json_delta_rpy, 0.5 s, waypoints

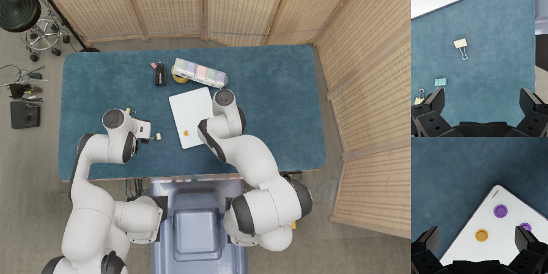R 437 -120 149, 1 -3 -100, -80 60 -2, 85. L 322 249 239, 0 0 -100, -100 3 0, 85. Camera 101 -50 1427, 19 0 -98, 3 -100 0

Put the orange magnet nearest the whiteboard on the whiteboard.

{"right": {"position": {"x": -13.9, "y": -9.1, "z": 2.8}, "rotation": {"roll": 1.8, "pitch": 0.8, "yaw": 0.7}}, "left": {"position": {"x": 0.1, "y": 0.0, "z": 0.0}}}
